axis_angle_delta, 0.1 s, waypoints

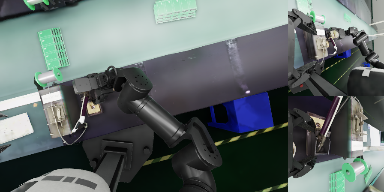R 309 81 34, -25 65 -72, 94 35 0, 79. L 159 255 233, 15 -80 -58, -99 -17 -2, 92. Camera 327 -180 707, -2 0 -100, 10 -100 -1

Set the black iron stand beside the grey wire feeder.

right position: 0.1 0.0 0.1; rotation: 0.42 -0.57 0.71 0.1; gripper: 4.4
left position: 0.0 0.0 -0.1; rotation: 0.33 0.04 0.94 0.4; gripper: 9.2
